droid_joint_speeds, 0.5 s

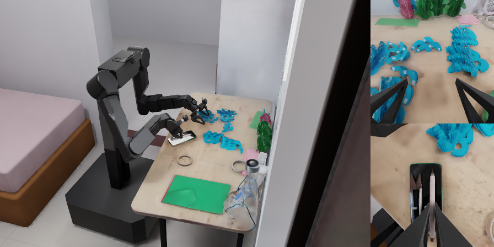R joints -41 24 82 -111 -42 -37 62, 347 13 39, 34 37 -86, 72 -69 -1, 9. L joints 1 -5 1 108 5 1 -57, 438 227 53, 78 -1 -63, 0 -100 1, 99. Camera 909 -1467 1216, -28 78 -56, 94 34 0

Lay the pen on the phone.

[0.03, 0.00, 0.01, 0.04, 0.00, 0.02, -0.05, 0.94, 0.00, 0.00, 0.00, 0.00, 0.00, 0.00, 0.00, 0.01]
